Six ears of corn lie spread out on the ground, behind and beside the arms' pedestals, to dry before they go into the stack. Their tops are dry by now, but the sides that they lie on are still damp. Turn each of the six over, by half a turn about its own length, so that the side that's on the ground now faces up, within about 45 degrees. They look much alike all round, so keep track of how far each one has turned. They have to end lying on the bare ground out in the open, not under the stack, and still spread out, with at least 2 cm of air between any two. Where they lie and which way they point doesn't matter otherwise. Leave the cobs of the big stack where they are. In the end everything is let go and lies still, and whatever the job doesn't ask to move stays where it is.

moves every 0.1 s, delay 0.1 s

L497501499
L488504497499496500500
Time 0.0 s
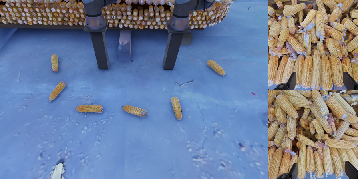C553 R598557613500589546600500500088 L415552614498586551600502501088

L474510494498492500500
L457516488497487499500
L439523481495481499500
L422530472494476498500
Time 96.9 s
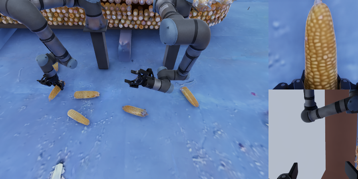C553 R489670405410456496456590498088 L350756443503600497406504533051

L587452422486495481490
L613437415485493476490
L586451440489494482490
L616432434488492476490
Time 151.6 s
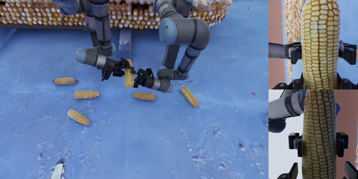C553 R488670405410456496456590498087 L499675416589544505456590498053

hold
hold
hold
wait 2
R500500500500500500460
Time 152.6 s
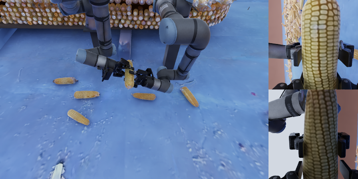C553 R488670405410456496456590498065 L499676416589545505456590498053

R500500500500500499460
R499501500500500499460
R499501500500500499460
R499501500500500499460 L500499500499500499535
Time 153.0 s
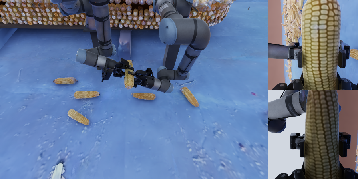C553 R489670405410456495456590498055 L499676416589545505455589498053

L500499500499501499535
L500499500499501499535
L500499500500500499535
L500499500500500500534
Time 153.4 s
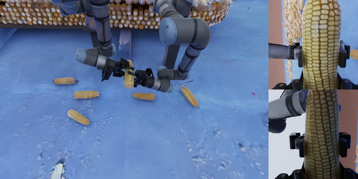C553 R488670405410456496456590498055 L499675416590544504456590498063

L500502500501500500516
L499502500
hold
hold
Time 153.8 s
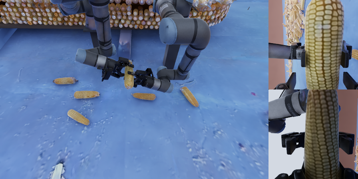C553 R488670405410456495457590498055 L499675416590544505456590498088

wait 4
R506501499
R518506498
R534514498
R546523500
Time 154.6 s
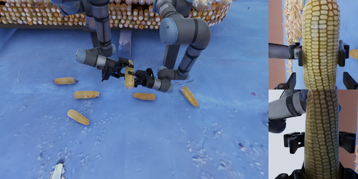C553 R490670404410456496456590498055 L499676416590544505456590498088

R551527503
R545526505
R532519505
R519513504
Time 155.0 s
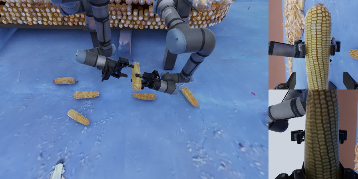C553 R501675405410456496456590498055 L499676416590544505456590498088

R510508503
R505505502
R502503501
R501502501
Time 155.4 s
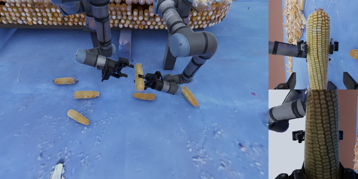C553 R504677405410456496456590498055 L499676416590544505456590498088

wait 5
R499501499
R498505496500499497490
R496510491501498494490
R493518486501497490490
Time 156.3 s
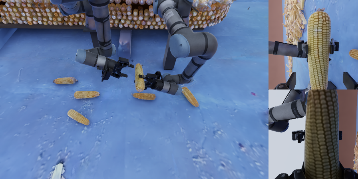C553 R504678405410457495457590498055 L499676416590544505456590498088

R492526480502495486490
R491533475502494481490
R491542470503493477490
R493550467503492473490
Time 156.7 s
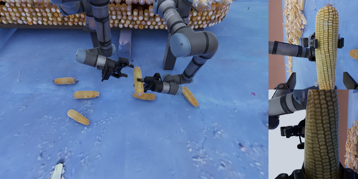C553 R502684401406467491467594498055 L499676416590544505456590498088

R497558464504492470490
R503565462504491466490
R510571462504491464490
R518576463505491461490
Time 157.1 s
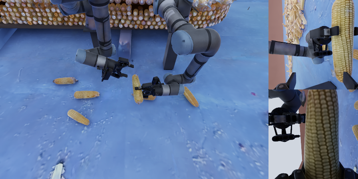C553 R501698393402491484491600500055 L499675416590544505456590498088

R527579465505492459490
R537581469506493457490
R547581473507494456490
R558579478507495455490
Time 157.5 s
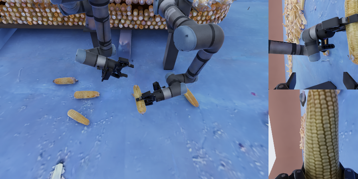C553 R506717385406524478524597505055 L499675416590544505456590498088

R567576483508496454490
R576570488508497454490
R584564493509498454490
R590556498510499455490
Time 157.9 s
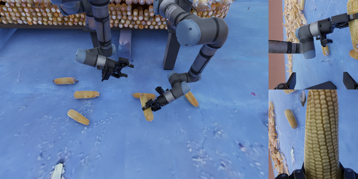C553 R521737380423559477558581513055 L499675416590544505456590498088

R594547503510499456490
R596537507510500458490
R596528511510501460490
R594520513510502462490
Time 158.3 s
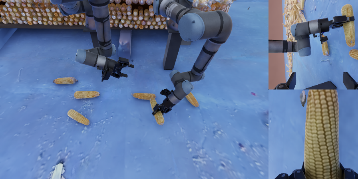C553 R543749381450585483582553520055 L499675416590544505456590498088

R590512514510502465490
R584505515510502468490
R576500514509502471490
R567496513508502475490
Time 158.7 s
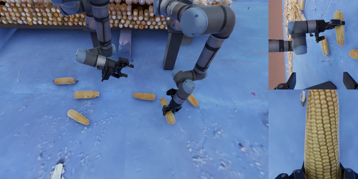C553 R564754385477597492594525522055 L499675416590544505456590498088

R557494511507502479490
R546493509506502483490
R533494507504501488490
R521495504503501492490
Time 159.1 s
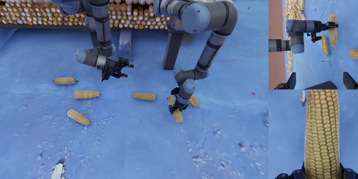C553 R578753388495600498598506521055 L499675416590544505456590498088

R512496502501500496490
R507497500
R504497499
R503497499
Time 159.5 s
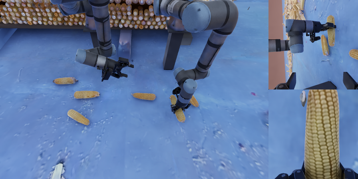C553 R582753389499600500598501521055 L499675416590544505456590498088

R502497499
R501498499
hold
hold
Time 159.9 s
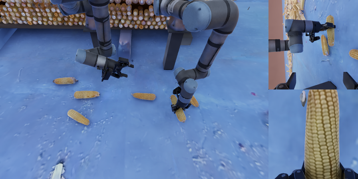C553 R583752389500600500598500521055 L499675416590544505456590498088

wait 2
R499511500
R499532500
R499542500
R499539502
R499528502
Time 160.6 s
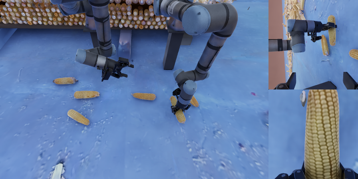C553 R583757388500600500598500521055 L499675416590544505456590498088

R499517502
R499510502
R499506501
R499504501
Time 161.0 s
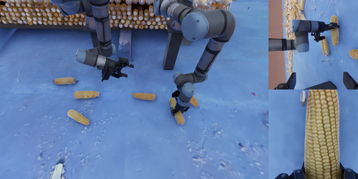C553 R583762388500600500598500521055 L499675416590544505456590498088

R499503501
R499502501
hold
hold
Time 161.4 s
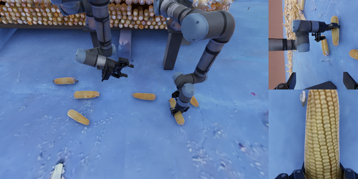C553 R583763389500600500598500521055 L499675416590544505456590498088

hold
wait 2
R500499500500500500533
R500499500500500500533
R500499500500500500533
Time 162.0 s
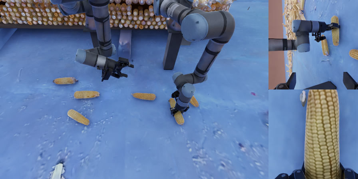C553 R583763389500600500598500521055 L499675416590544505456590498088

R500499500500500500533
R500479500500500500526
R500460499500500500510
R500442499
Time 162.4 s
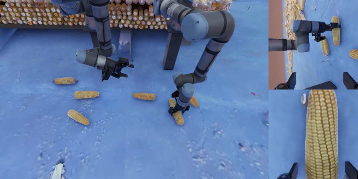C553 R583761389500600500598500521088 L499675416590544505456590498088

R500431499
R500444500
R500461500
R500477500
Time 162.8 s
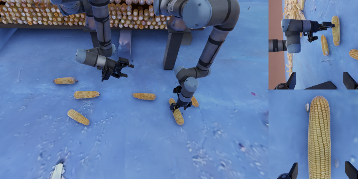C553 R583747389500600500598500521088 L499675416590544505456590498088

R500489500
R500495500
R500498500
hold
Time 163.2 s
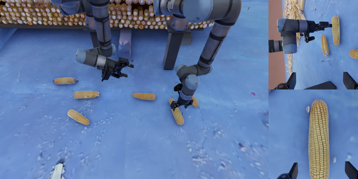C553 R583743389500600500598500521088 L499675416590544505456590498088

hold
hold
hold
hold
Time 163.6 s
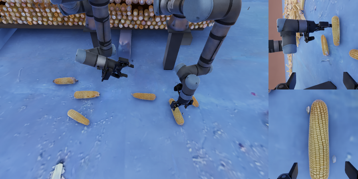C553 R583743389500600500598500521088 L499675416590544505456590498088

hold
hold
hold
hold
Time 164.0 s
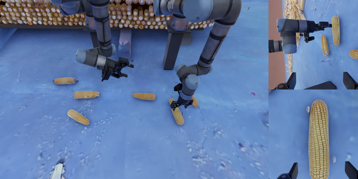C553 R583743389500600500598500521088 L499675416590544505456590498088

hold
hold
hold
hold
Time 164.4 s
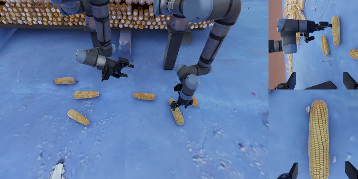C553 R583743389500600500598500521088 L499675416590544505456590498088

done
